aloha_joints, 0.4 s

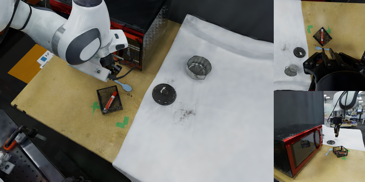R joints -5 28 7 -123 -6 151 -9, 564 22 200, -1 1 -100, -24 97 1, 28. Camera 347 -321 830, 34 29 -89, 65 -76 0
[-0.091, 0.492, 0.124, -2.149, -0.102, 2.631, -0.165, 0.32]

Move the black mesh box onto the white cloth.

[-0.094, 0.500, 0.120, -2.139, -0.116, 2.639, -0.171, 0.31]
